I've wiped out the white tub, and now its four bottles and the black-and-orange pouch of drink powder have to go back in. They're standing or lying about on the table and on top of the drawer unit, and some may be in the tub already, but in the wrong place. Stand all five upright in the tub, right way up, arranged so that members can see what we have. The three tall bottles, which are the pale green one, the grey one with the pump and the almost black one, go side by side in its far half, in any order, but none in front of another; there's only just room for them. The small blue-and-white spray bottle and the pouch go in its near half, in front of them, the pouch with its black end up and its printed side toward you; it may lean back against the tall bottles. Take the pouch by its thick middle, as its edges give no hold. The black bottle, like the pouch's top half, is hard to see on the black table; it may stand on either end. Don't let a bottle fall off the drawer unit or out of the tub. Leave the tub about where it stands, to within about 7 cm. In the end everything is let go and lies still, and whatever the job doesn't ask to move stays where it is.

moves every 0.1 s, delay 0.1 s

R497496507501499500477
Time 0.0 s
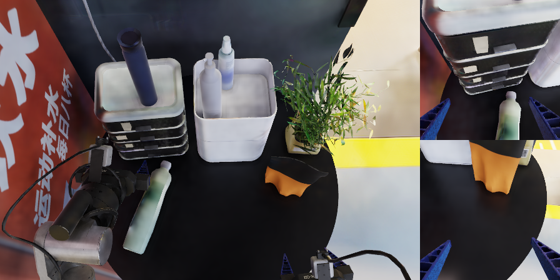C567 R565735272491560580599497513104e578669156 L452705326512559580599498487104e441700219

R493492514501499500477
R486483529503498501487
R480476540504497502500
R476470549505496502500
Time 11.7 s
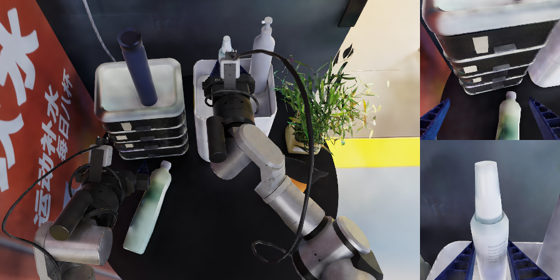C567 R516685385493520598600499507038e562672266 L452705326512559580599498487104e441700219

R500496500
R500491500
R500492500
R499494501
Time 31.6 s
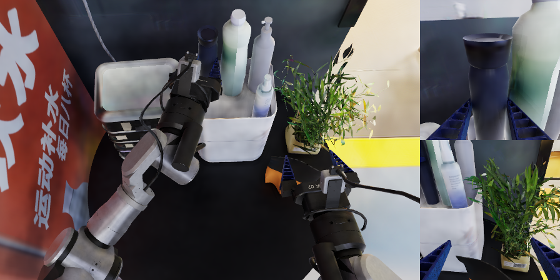C567 R562691322490522597599500511103e612677205 L505675381529509595596499471049e443678263

R491528466493511502500
R487544468489514503500 L498499495
R487555473487518503500 L497499490
R487558488488517502500e435532494 L494499481
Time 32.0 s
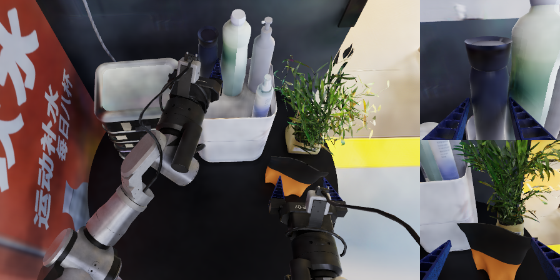C567 R559704311508533594600502491103e598687199 L504674380529509595596499471052e442679262

R488558499488516502500e443524507 L492498474e480508488
R494547506490513502500 L489498464500499500500e480513481
R494536509493510501500 L488499456500498501500
R498524507496507500500 L486504448499494500540
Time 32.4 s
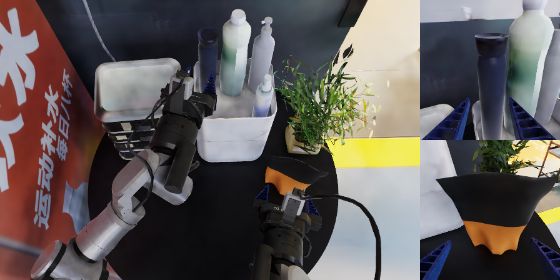C567 R556725310526547585595502470103e578697201 L500673368527509596596500473052e436683256

R497517504497504500500e498502518 L483507444499490500540
R500508502498503500500e508500517 L487509447499490499538
R499502502 L489508454499491499519
L493507467498494499507
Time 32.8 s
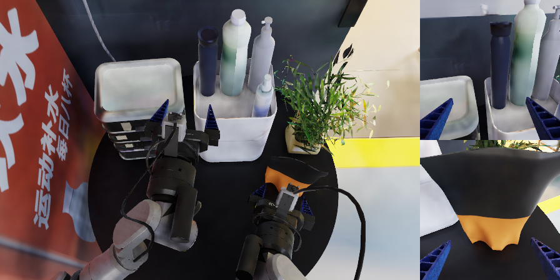C567 R555731312531550581593501464103e575698207 L493675347513509599599500486099e436692242

L496505478499497499500
Re508498507 L497502490
Re508498507 L500503496e497499501
Le497498504
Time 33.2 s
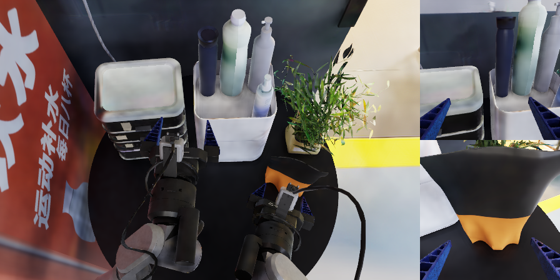C567 R555731312531550581593501464103e577698208 L491677339509510599600499491103e437695236

hold
hold
hold
R503504507
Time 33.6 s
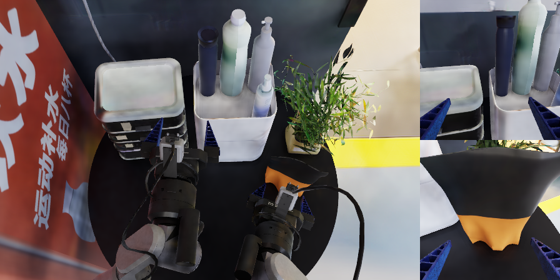C567 R555731312531550581593501464103e577698209 L491677339509510599600499491103e436695236

R506508513
R510512523
R511515527e509497522
R509510518e510496517
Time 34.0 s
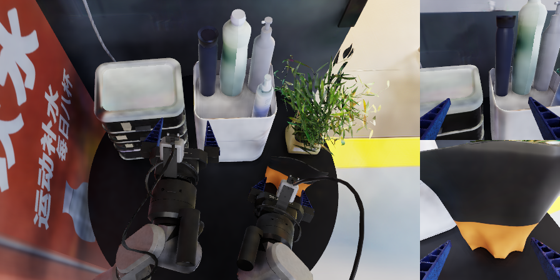C567 R556734317530551581594501465103e577698212 L491677339509510599600499491103e436695236

R507507514
R505509516
R507508515
R507506512
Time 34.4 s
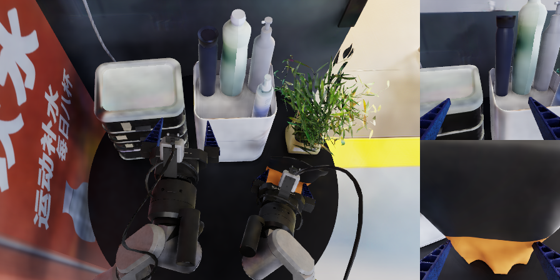C567 R559739324530551581593501464103e579697219 L491677339509510599600499491103e436695236

R504503507500499500460
R502500503500499500460
R501499501500500500460
R501499500500500500460
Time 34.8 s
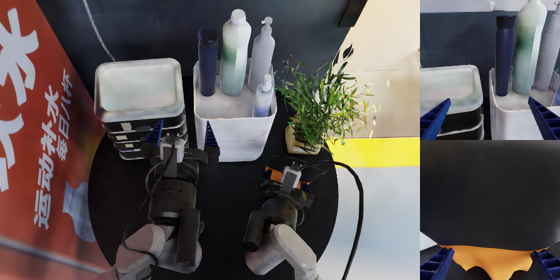C567 R561740327530551581594501465089e580696221 L491677339509510599600499491103e436695236

R501499500500500500460
R501499501500500500460
R501494501
R501489500
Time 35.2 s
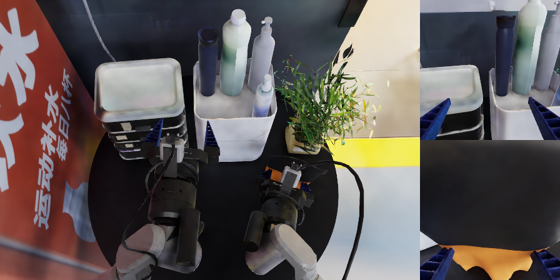C567 R561740327530551581594500465089e580696221 L491677339509510599600499491103e436695236

R500483501
R499481502
R499487502
R500494502e505498504
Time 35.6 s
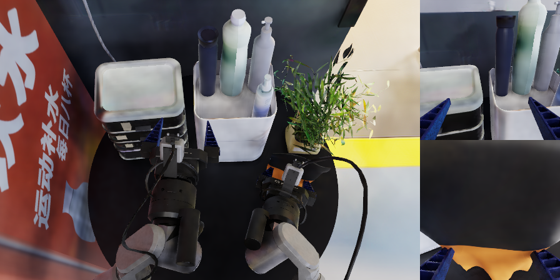C567 R561735327530551581594500465089e581696221 L491677339509510599600499491103e436695236

Re505498504
R499498501
R498499500
hold
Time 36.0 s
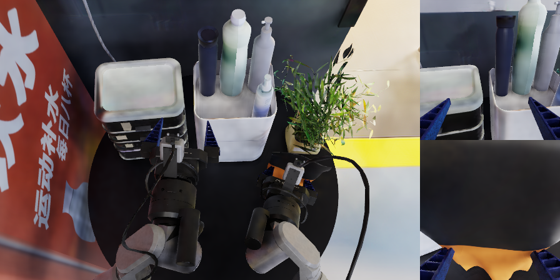C567 R561734327530551581594500465089e583695222 L491677339509510599600499491103e436695236

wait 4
R498499498501496500490
R496499495501491500490
R493500489501483500490
R490498485502477500490
R488497481502472500490
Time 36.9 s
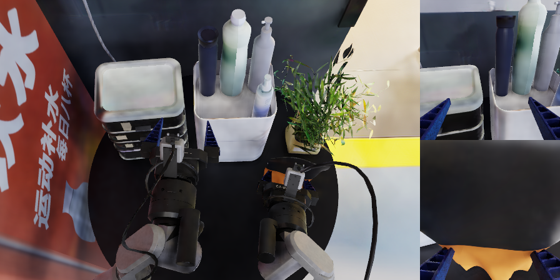C567 R558733324514549586599501483089e592691218 L491677339509510599600499491103e436695236

R486496479502469501490
R487496479503469500490
R487498479503469500490e539459493
R487499478502469500490
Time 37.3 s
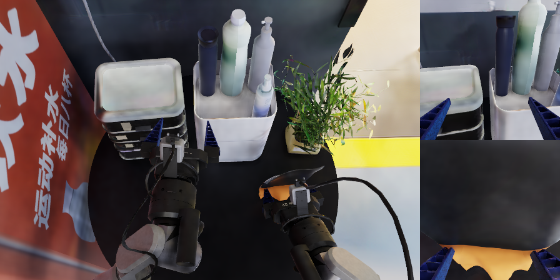C567 R552731316474545585596502528089e613676212 L491677339509510599600499491103e436695236

R491499479502470499490
R490500480501469499490
R490501480501469499490
R491502481501469498490
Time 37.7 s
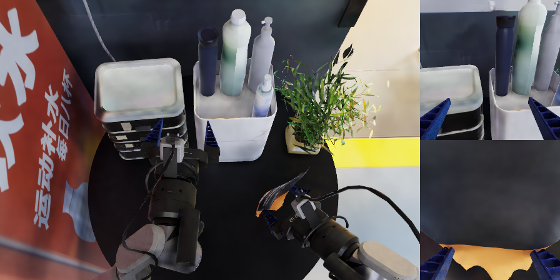C567 R546730307438543565573501569089e623661218 L491677339509510599600499491103e436695236

R490504481500469498490
R491504482500469497490
R491505482500469497490
R492506483500470497490
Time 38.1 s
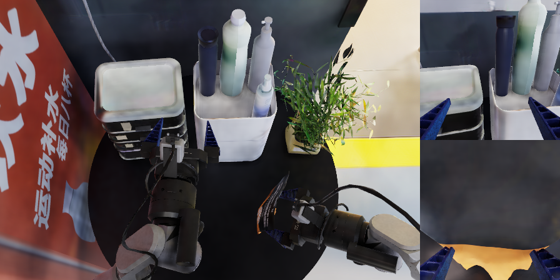C567 R541731297416544530533499594089e623653232 L491677339509510599600499491103e436695236

R489505483500470497490
R489505482500469497490
R489504482499469498490
R491507486499474498490
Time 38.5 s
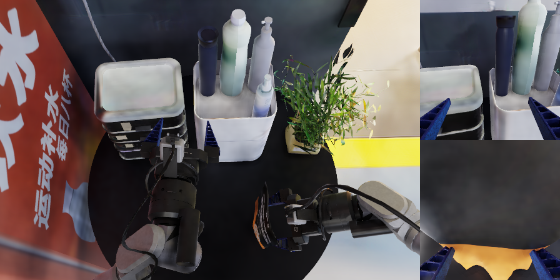C567 R536734288413548489487499599089e616655246 L491677339509510599600499491103e436695236

R492510490500479498490
R495511495500489499490
R498510500500497500490
R501510500
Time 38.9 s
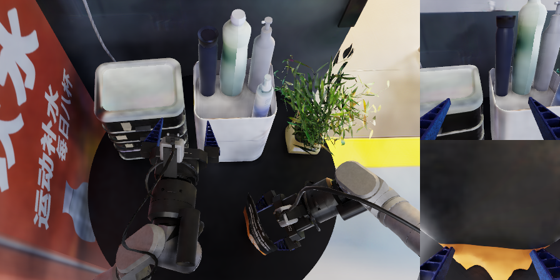C567 R533738284419550468463500593089e606659256 L491677339509510599600499491103e436695236

R499508499
R499504499
hold
hold
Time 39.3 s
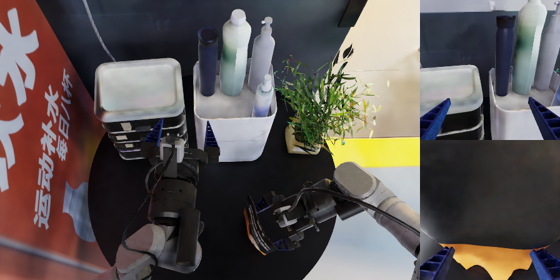C567 R534740284420550468463500593089e605660256 L491677339509510599600499491103e436695236

hold
R499500499500500501515
R500500499500500500515
R500500500500500500512
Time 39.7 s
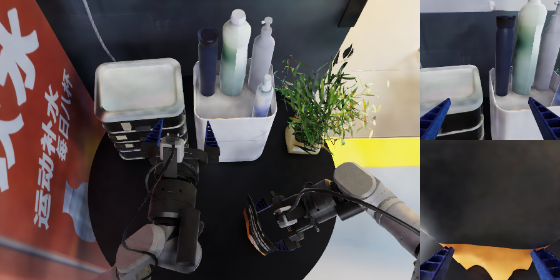C567 R533740284419549468463500593096e604661256 L491677339509510599600499491103e436695236

hold
hold
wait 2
R503498502
R507495503
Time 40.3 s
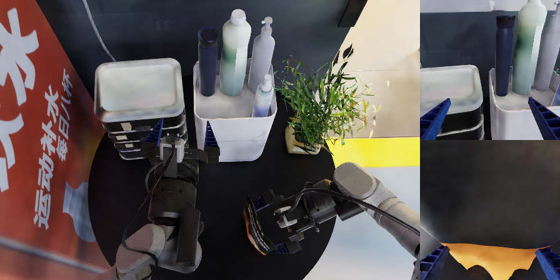C567 R534740284419549467463500593103e605660256 L491677339509510599600499491103e436695236

R514491506
R520488508
R527483512
R531479514
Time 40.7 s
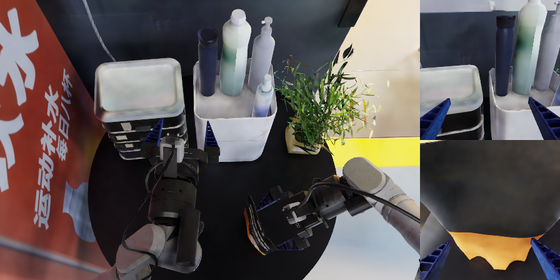C567 R539736286419549467462500593103e606658256 L491677339509510599600499491103e436695236

R539478516500507499500
R545477516500512499500
R544482512500515500500
R536485509500516500500
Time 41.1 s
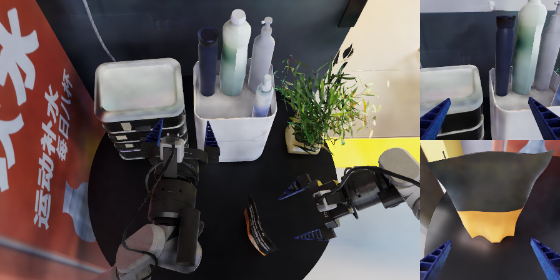C567 R555726292416549476473500596103e612652253 L491677339509510599600499491103e436695236

R526491505499512499500e516484486
R517494503500507500500e509488492
R508499500500503500500
R503501500
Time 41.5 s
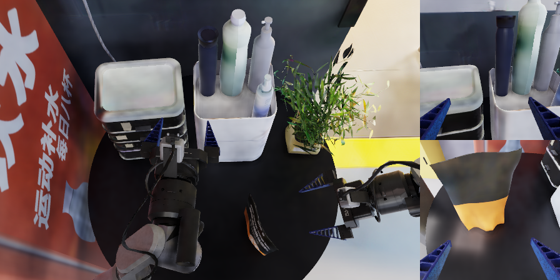C567 R564722295413549489487500599103e618647248 L491677339509510599600499491103e436695236

R501501499
hold
L500502500499500501500e501500500
L502509498497501503500e501501498
L504518496495503504500e500502495
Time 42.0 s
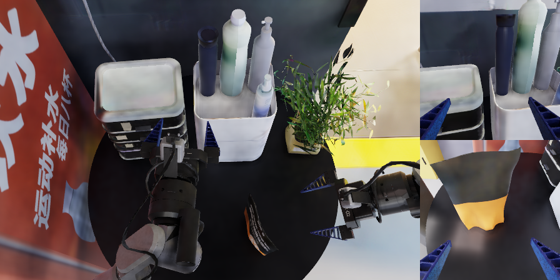C567 R565722294413549489488500599103e618647248 L491678339509511599600501490103e436695236

L506528494492505506500e499503491
L508536491490507508500e499503489
L510540487488509508500e499504486
L511545482487511508500e498504484
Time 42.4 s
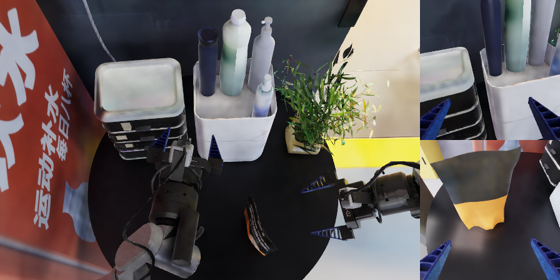C567 R565723294413549489488500599103e618647248 L495690335517525595598509481103e436696233

L512546478487513508500e498504482
L514548474487515508500e498504480
L515546470488516507500e499504479
L516545465488517506500e499503478
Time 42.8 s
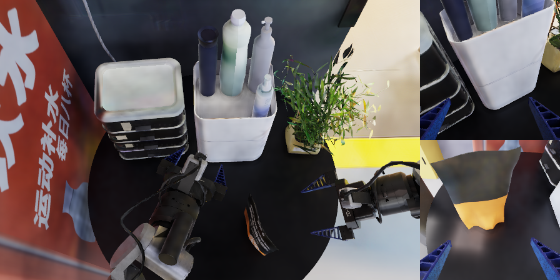C567 R565723294413549489488500599103e618647248 L501706327530542585591514461103e435697227

L517541462489517504500e499503478
L518535461491518502500e499502478
L518530459492518501500e500501477
L517524460493517499500e500501477
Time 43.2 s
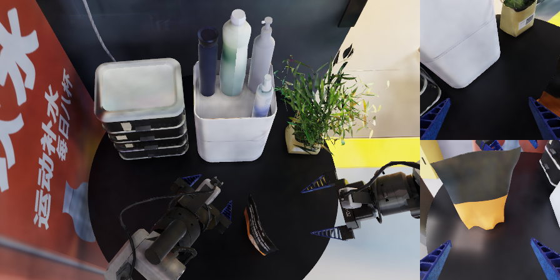C567 R565723294413549489488500599103e618647248 L510725309550558565573512433103e435699217

L517518461495517497500e500500478
L514513464497515495500e500499478
L513509467498513494500e500499479
L512505470498511494500e501499481
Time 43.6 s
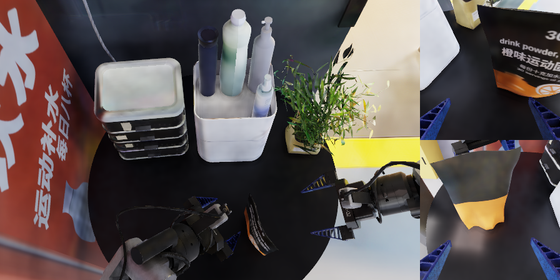C567 R565723294413549489488500599103e618647248 L518731293567558546554505416103e435698208

L510501474499509494500e501498484
L508499479500507495500e501498485
L506499483501506495500e501498487
L505497487501505495500e501498489
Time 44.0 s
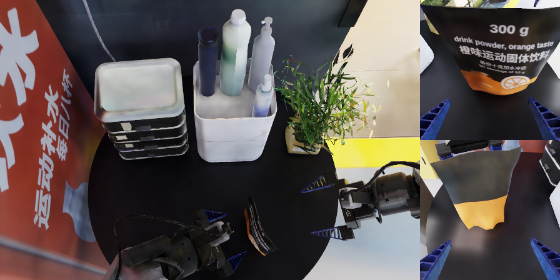C567 R565723294413549489488500599103e618647248 L522731283577552536542501409103e435698202

L502499491500502497500e501499492
L502499495e501499495
L501499498e501500498
hold
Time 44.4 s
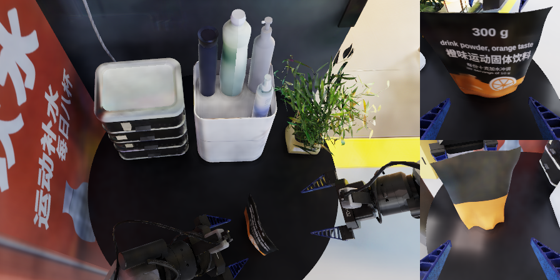C567 R565723294413549489488500599103e618647248 L524730279580549534539500408103e435697199

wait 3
L507504503
L514508506
L522514508e502504520
L526517510e502504525
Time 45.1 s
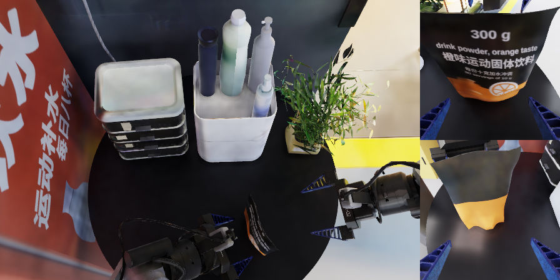C567 R565723294413549489488500599103e618647248 L528732281580549534540500408103e438698201

L518514506
L515510505
L516510507
L511506503e495500515
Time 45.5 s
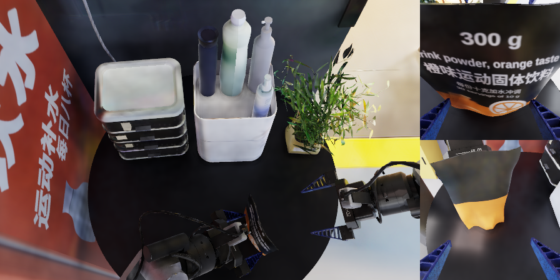C567 R565723294413549489488500599103e618647248 L535737284580549534539500408103e440699208

L508505502e490499516
L508507503
L507505502501500500460
L502502501500500500460
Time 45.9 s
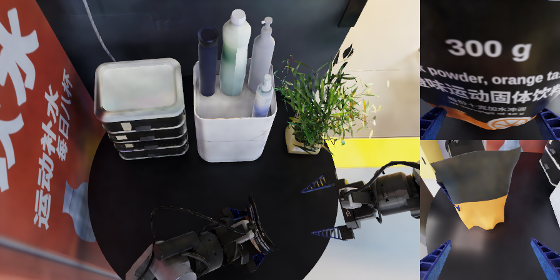C567 R565723294413549489488500599103e618647248 L539739286580549534539500408098e439700213

L500501500500500500460e497499503
L500501500500500500460
L500501499500500500460
L500501500500500500460
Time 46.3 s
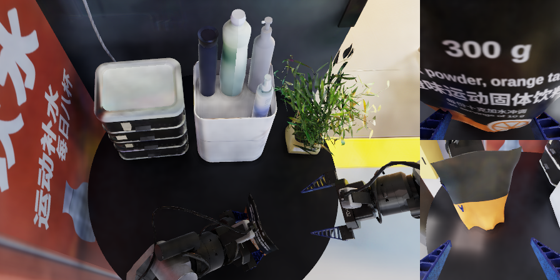C567 R565723294413549489488500599103e618647248 L539739286580548535540500408088e439700213

hold
L500496500
L500491499
L500484500
L501479502e492498509
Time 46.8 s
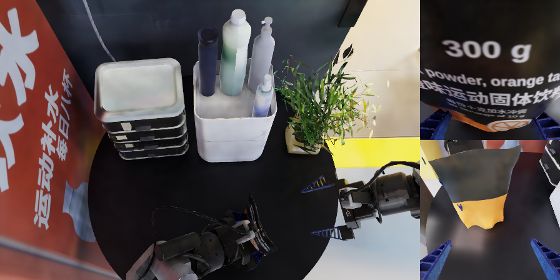C567 R565723294413549489488500599103e618647248 L539738285580549534539500408088e439700213

L501485502e492498510
L501493501
L501497500
L501497501
